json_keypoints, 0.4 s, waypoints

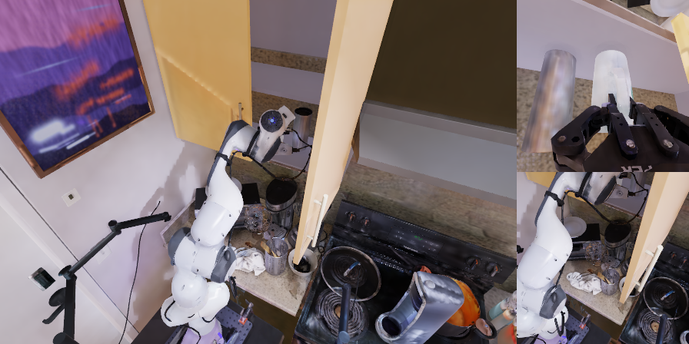R 634 -10 726, 73 29 -62, -39 92 -2, 14. Camera -270 -412 1354, 67 36 -66, 47 -88 0
{"arm": {"points": [547.2, -44.5, 800.4, 641.1, -25.3, 726.3, 627.9, 6.2, 725.6]}}

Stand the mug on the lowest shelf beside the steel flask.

{"arm": {"points": [551.2, -44.5, 792.9, 642.9, -21.6, 718.2, 635.6, -3.0, 717.6]}}
